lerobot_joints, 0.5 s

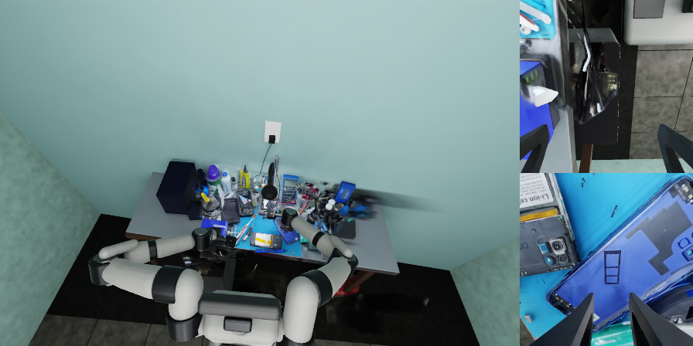R joints -47 36 -61 -93 -11 56 -63, 472 -166 49, 0 0 -100, 97 -24 0, 28. L joints -55 72 -76 -141 -7 57 -58, 302 178 138, -1 0 -100, -100 2 1, 89. Camera -100 -36 1203, 63 2 -78, 7 -100 3
{"right_j1.pos": -46.9, "right_j2.pos": 36.5, "right_j3.pos": -61.2, "right_j4.pos": -92.9, "right_j5.pos": -11.2, "right_j6.pos": 55.8, "right_j7.pos": -62.9, "right_grip.pos": 31, "left_j1.pos": -55.0, "left_j2.pos": 72.2, "left_j3.pos": -75.6, "left_j4.pos": -140.8, "left_j5.pos": -6.7, "left_j6.pos": 57.5, "left_j7.pos": -58.1, "left_grip.pos": 99}

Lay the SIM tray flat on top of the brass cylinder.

{"right_j1.pos": -45.1, "right_j2.pos": 35.1, "right_j3.pos": -60.7, "right_j4.pos": -90.8, "right_j5.pos": -12.2, "right_j6.pos": 54.6, "right_j7.pos": -61.6, "right_grip.pos": 31, "left_j1.pos": -55.0, "left_j2.pos": 72.2, "left_j3.pos": -75.6, "left_j4.pos": -140.8, "left_j5.pos": -6.7, "left_j6.pos": 57.5, "left_j7.pos": -58.1, "left_grip.pos": 99}
